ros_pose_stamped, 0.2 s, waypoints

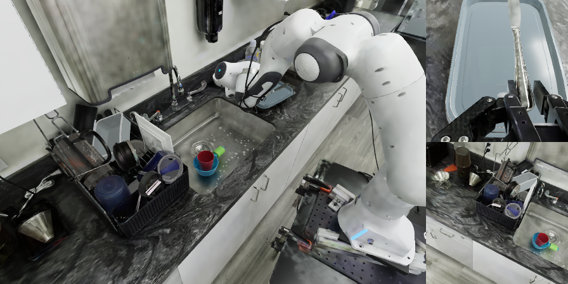R 546 -408 78, -30 -69 -66, -93 38 3, 21. Camera 219 557 784, 37 -59 -72, -84 -54 0
pose: {position: {x: 0.5464, y: -0.4080, z: 0.0778}, orientation: {x: 0.513, y: -0.752, z: 0.219, w: 0.350}}
gripper: {position: 0.0212}

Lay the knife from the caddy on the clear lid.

pose: {position: {x: 0.5562, y: -0.4153, z: 0.0765}, orientation: {x: 0.516, y: -0.745, z: 0.239, w: 0.348}}
gripper: {position: 0.0001}
